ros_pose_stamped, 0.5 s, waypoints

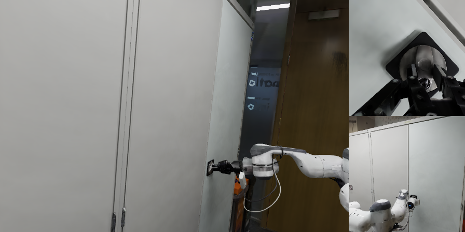R 755 -2 245, 79 57 -22, -29 67 68, 29. Camera -147 963 652, 81 -58 -9, -57 -81 9
pose: {position: {x: 0.7550, y: -0.0018, z: 0.2449}, orientation: {x: 0.057, y: 0.780, z: 0.400, w: 0.477}}
gripper: {position: 0.0286}

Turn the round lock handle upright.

pose: {position: {x: 0.7578, y: 0.0004, z: 0.2450}, orientation: {x: -0.130, y: 0.799, z: 0.153, w: 0.566}}
gripper: {position: 0.0000}
